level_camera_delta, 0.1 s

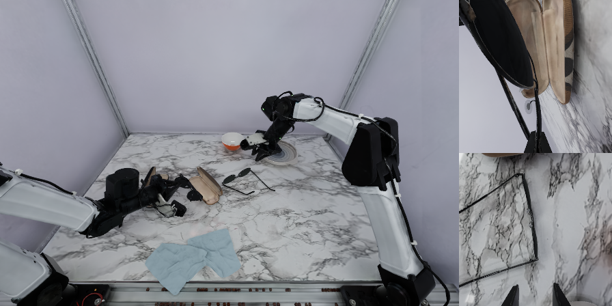R 111 447 518, -44 90 3, -36 -21 91, 29. L -177 483 403, 60 36 72, -38 91 -14, 3. Camera 571, 1 64 77, 100 -1 0

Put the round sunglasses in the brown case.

R499498501501500501499 L500500500500500500497
